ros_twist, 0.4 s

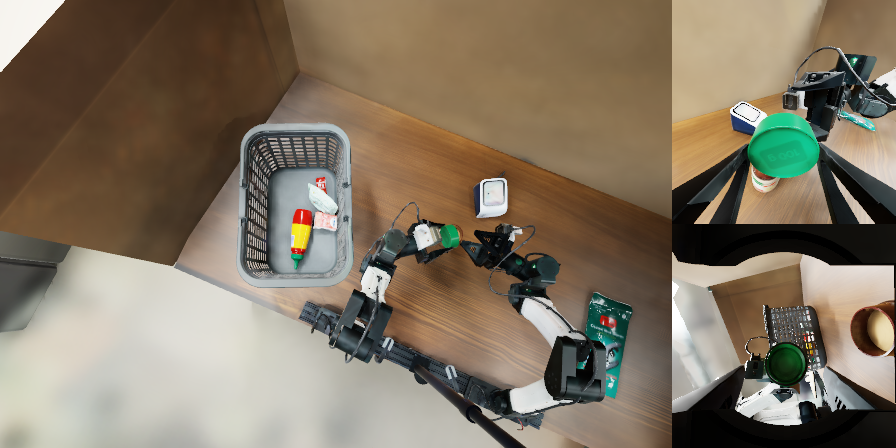R 383 32 187, 15 99 -4, -17 -1 -99, 90. L 357 105 188, 60 -80 -10, -78 -60 16, 67. Camera 92 328 1199, 17 7 -98, 41 -91 0

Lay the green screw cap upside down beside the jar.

right_twist: {linear: {x: -0.001, y: 0.000, z: 0.000}, angular: {x: 0.00, y: 0.00, z: 0.00}}
right_gripper: {position: 0.090}
left_twist: {linear: {x: 0.000, y: 0.000, z: 0.000}, angular: {x: 0.00, y: 0.00, z: 0.00}}
left_gripper: {position: 0.026}
